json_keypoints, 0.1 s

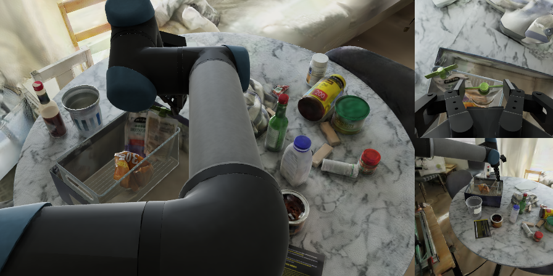R 774 -124 188, 17 -15 -97, -68 -73 0, 54. Camera 146 -10 806, 62 -22 -76, -33 -94 0
{"arm": {"points": [754.0, -105.7, 304.4, 799.3, -97.1, 187.6, 748.6, -151.5, 187.6]}}

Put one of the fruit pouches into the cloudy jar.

{"arm": {"points": [736.2, -84.5, 324.1, 780.7, -102.7, 212.8, 757.5, -127.6, 212.8]}}
